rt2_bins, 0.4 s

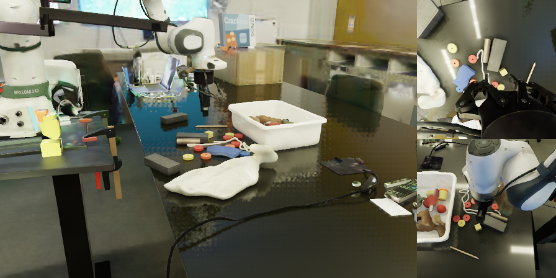R 582 98 118, 1 0 -100, 18 98 0, 64. Camera 195 -1127 463, 30 90 -33, 95 -31 0

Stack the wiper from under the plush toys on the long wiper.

0 128 128 128 128 129 127 67
